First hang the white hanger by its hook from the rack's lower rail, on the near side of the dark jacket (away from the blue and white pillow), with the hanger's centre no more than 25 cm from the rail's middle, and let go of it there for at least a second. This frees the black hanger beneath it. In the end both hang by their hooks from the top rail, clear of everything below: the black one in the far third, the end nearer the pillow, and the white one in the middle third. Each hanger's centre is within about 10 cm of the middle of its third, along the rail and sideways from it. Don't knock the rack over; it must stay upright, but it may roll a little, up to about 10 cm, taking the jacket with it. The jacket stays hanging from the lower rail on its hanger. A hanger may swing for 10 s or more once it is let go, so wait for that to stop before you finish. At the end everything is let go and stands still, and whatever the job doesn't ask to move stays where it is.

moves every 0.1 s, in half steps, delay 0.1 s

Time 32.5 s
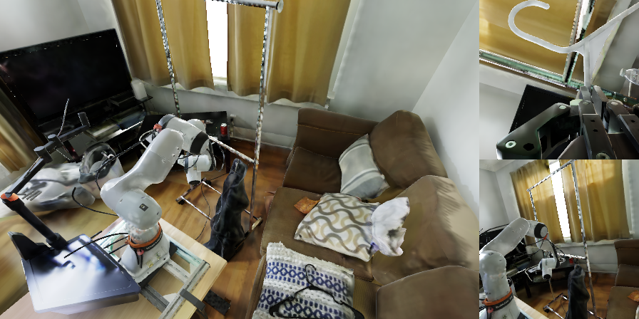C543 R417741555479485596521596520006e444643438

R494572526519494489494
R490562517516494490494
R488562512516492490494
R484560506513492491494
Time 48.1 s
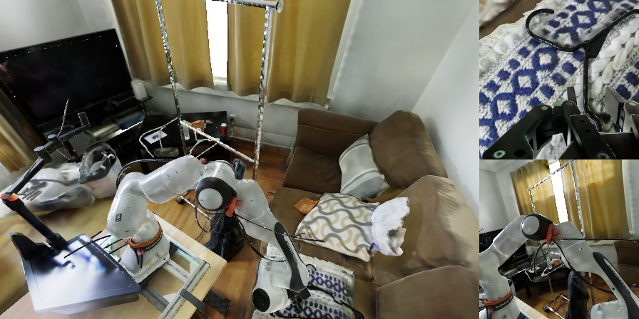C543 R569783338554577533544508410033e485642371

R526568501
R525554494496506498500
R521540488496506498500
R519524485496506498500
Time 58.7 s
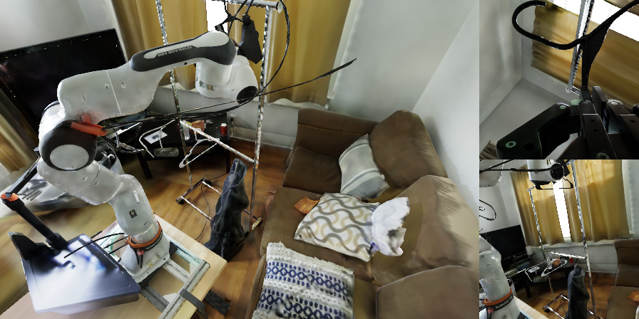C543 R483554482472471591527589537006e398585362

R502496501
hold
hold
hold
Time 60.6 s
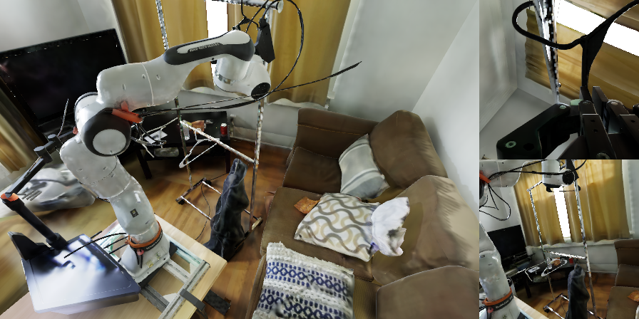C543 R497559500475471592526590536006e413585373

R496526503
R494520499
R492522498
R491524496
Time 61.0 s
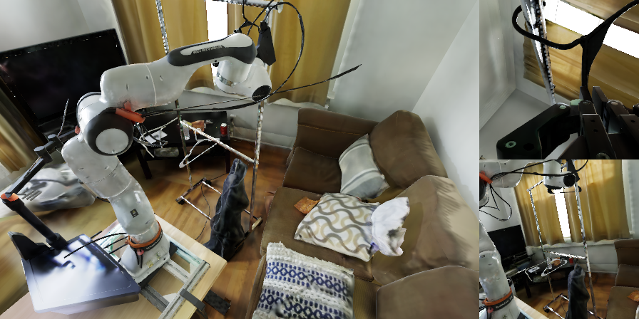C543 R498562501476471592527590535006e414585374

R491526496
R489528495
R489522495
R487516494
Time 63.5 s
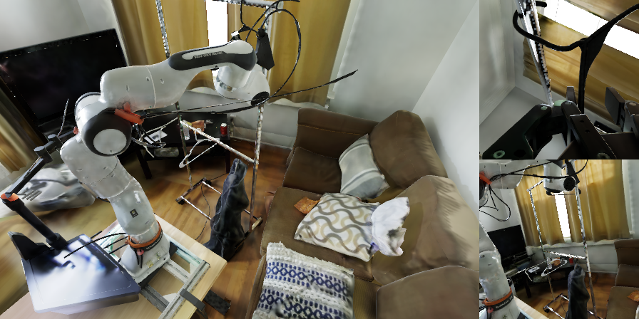C543 R497566501475470592529588537038e413585373

hold
hold
hold
hold
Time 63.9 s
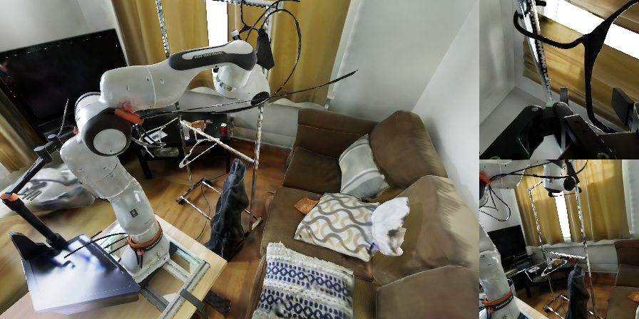C543 R497566501475470592529588537046e413585373

hold
hold
hold
hold
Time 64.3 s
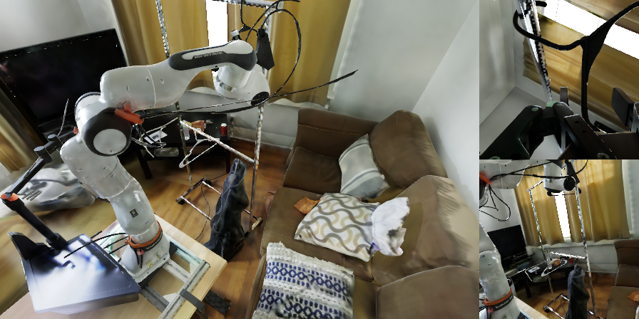C543 R497566501475470592529588537046e413585373

hold
hold
hold
hold
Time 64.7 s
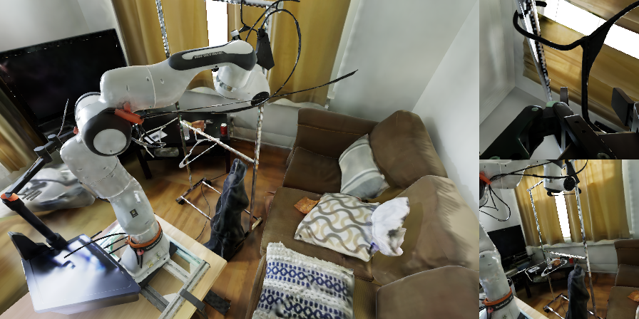C543 R497566501475470592529588537046e413585373

hold
hold
hold
R509502482
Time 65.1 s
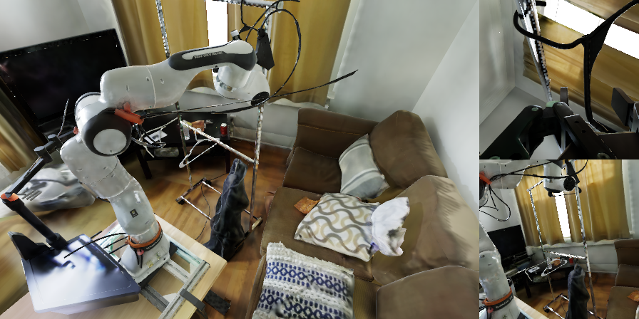C543 R497566501475470592529588537046e413585373

R517502464
R525516448
R529532439
R522562449
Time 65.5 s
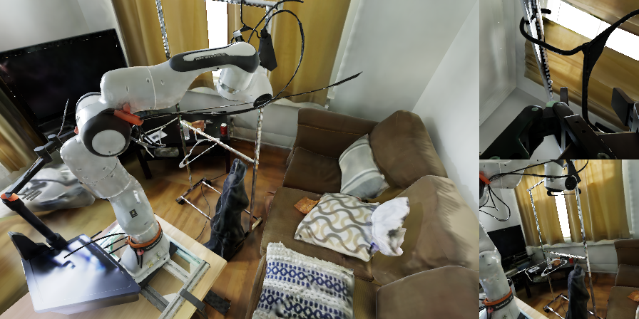C543 R500566496476469592529588538046e414585373

R514584462
R505600476
R501606485
R497608488
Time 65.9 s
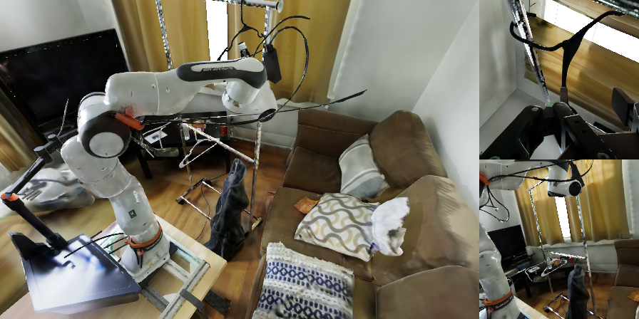C543 R504576490476468592528588538046e415585372

R497606488
R492604489
R486602491
R479600497
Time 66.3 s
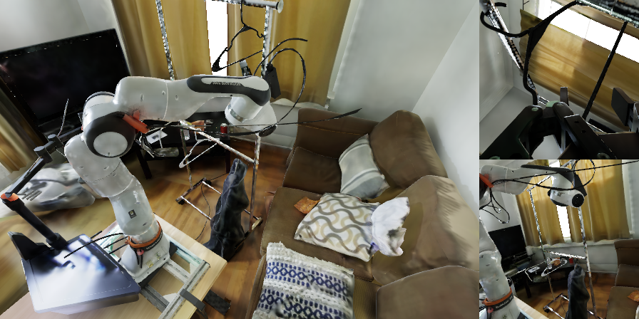C543 R505591490476469592528589537046e417585373

R473598500
R469596505498500499500
R464594509
R459592516
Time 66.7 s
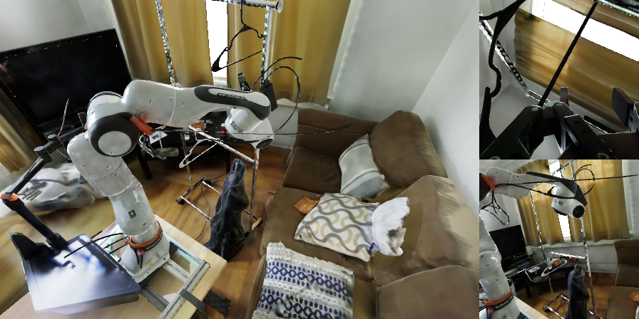C543 R503605490476470592528589536046e419586375

R455590520
R453586524
R452584526
R449582527500502500500
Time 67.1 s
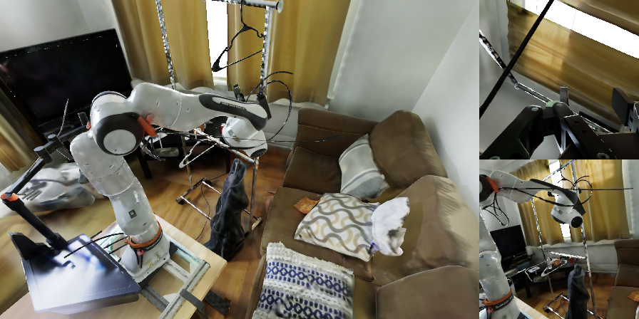C543 R498619493476471592528589536046e421586376

R449580529
R446578529
R448578530
R447578532
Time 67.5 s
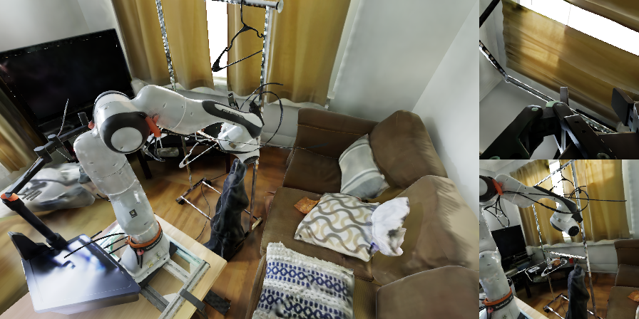C543 R491631497476471593528589535046e422587379

R447580532500504500500
R447578532
R445580531
R445580531
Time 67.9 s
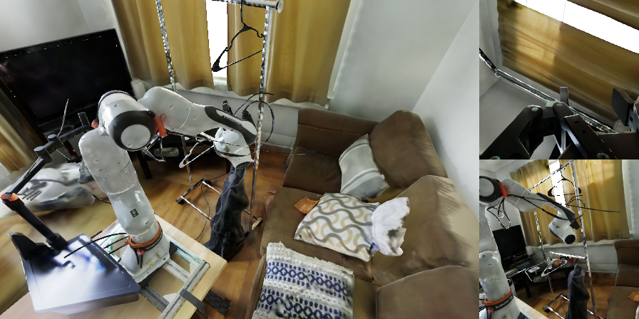C543 R484643501477471593528589535046e425588382

R447578532
R447578532
R447578532500502500500
R447578532
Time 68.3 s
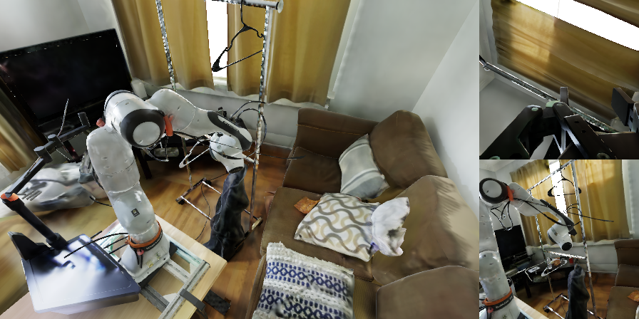C543 R477655506477471593528590534046e428589387

R445580531
R445580531
R444580533500502500500
R446580534
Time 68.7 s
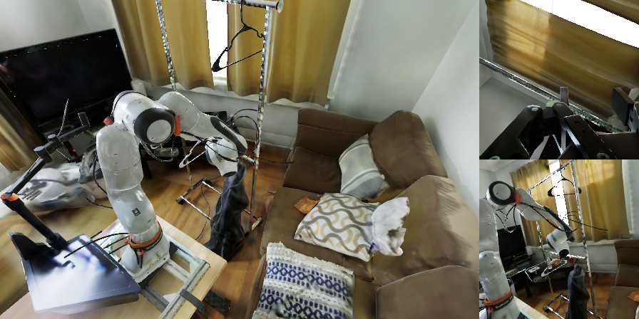C543 R470666510478472593528590534046e432592392

R446580534
R444580533500502500500
R446580534
R448580535
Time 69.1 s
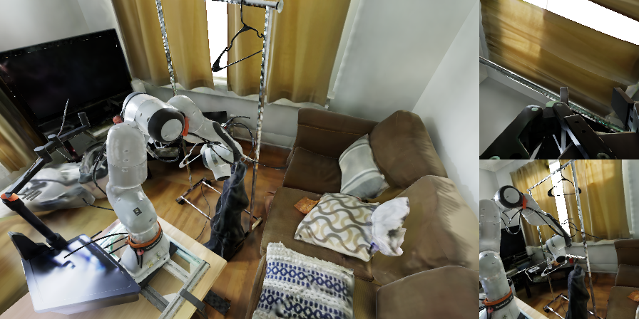C543 R463678515479472594528590533046e437596399

R447580537
R450580538501502498500
R450582540
R449582542
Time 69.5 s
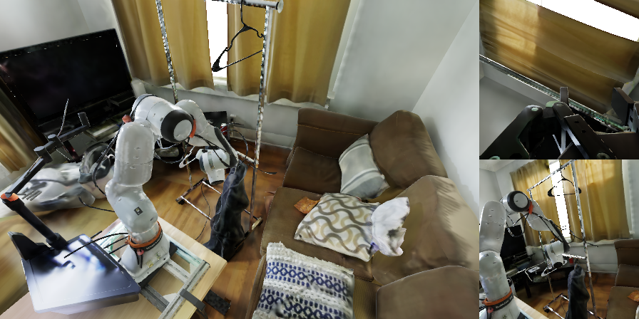C543 R456689518480472594528590533046e441602406

R449584542
R449584542
R449584542501502498500
R449584542
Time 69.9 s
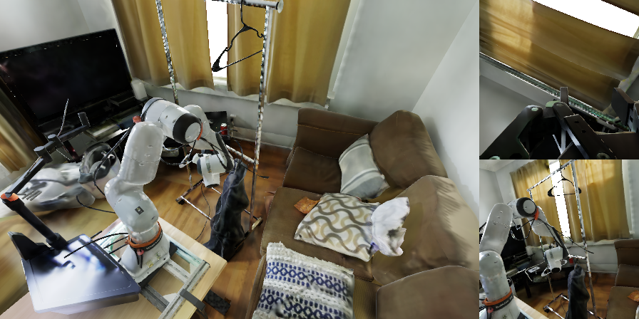C543 R449701523481472594528590533046e445610414

R447586541
R447586541
R449586542
R451588543500500500500
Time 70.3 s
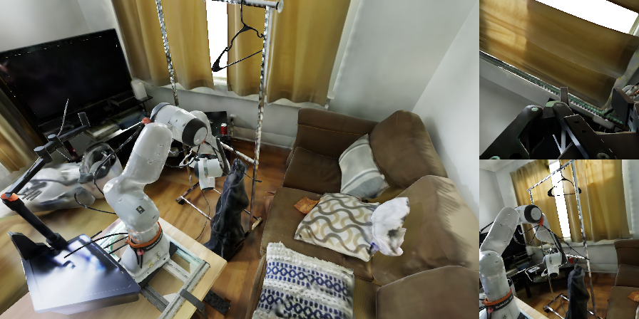C543 R443713528482472594528590533046e448619422

R451588543
R453590542
R453592542501502498500
R455592543
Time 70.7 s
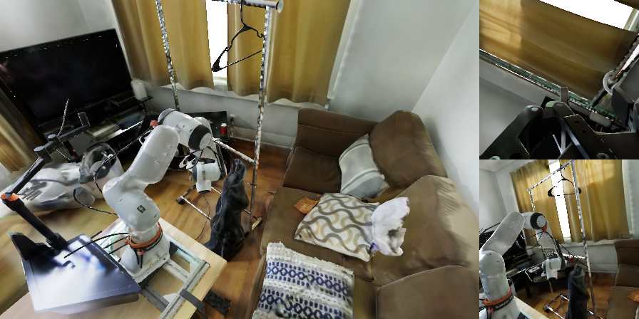C543 R437724533483472594527591532046e449630428

R455594543
R457594544
R460596543503500499500
R461596544
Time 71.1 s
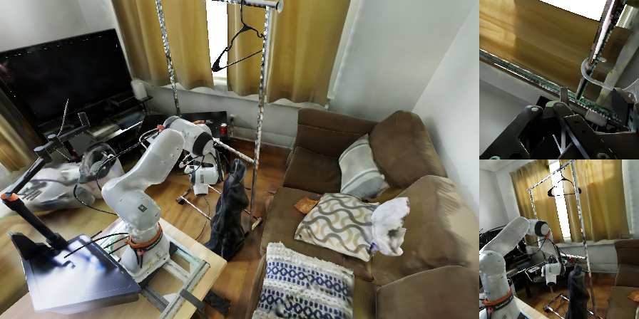C543 R432737538484472595527591532046e450642434

R464596543
R471572533
R473566529503500499500
R475558528
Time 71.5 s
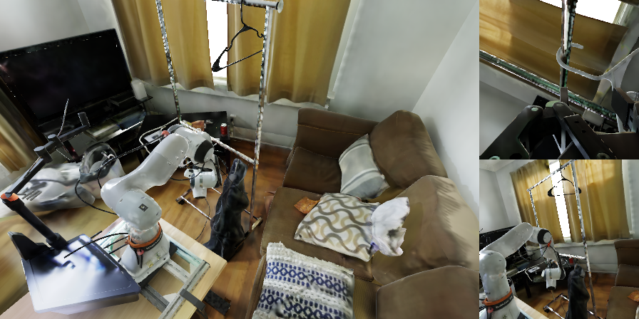C543 R429749542485471594526591532046e449655438

R476554526
R475548524
R477542520
R478538518501500498500
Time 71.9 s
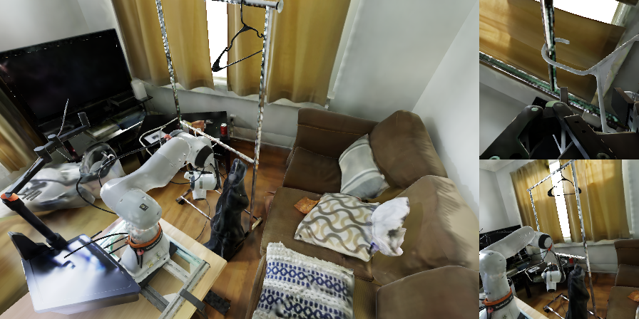C543 R428755545486469594526591533046e448663440

R479532516
R477530516
R478530514
R478530514
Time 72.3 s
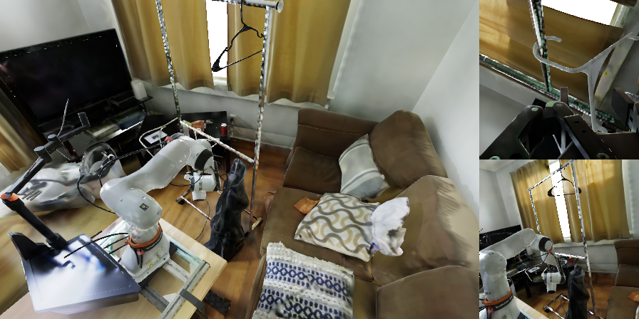C543 R428758546487469594526590534046e447667440

R479528512
R478522509
R479518507
R479514507
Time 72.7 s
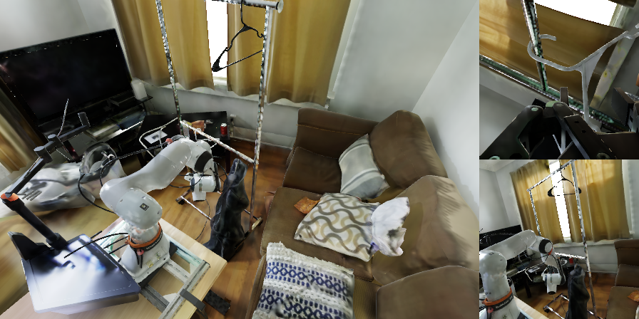C543 R428761547487468594526590534046e446670440

R479512507
R478510505
R478510505
R480510504
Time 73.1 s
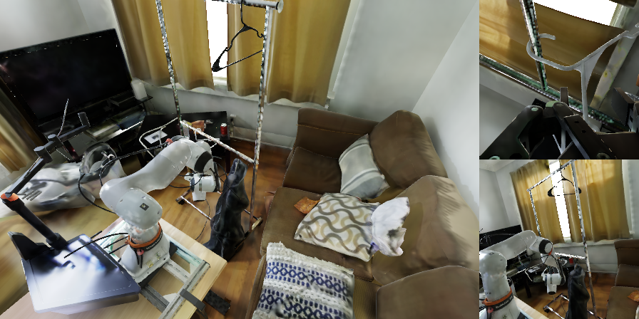C543 R427761548487468594526590535046e446671441

R488510503
R495508502
R502506501
R504502500
